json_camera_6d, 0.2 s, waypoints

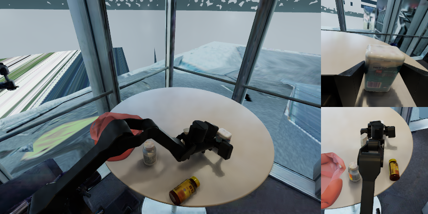R 271 137 698, 85 -9 52, 52 35 -78, 56. Camera 561, -1 -84 -54
{"arm": {"position": [0.271, 0.137, 0.698], "rotation": [0.109, -0.934, -0.342, 0.521, 0.346, -0.780], "gripper": 0.056}}

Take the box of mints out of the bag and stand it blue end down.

{"arm": {"position": [0.271, 0.139, 0.699], "rotation": [0.115, -0.935, -0.337, 0.520, 0.345, -0.781], "gripper": 0.073}}
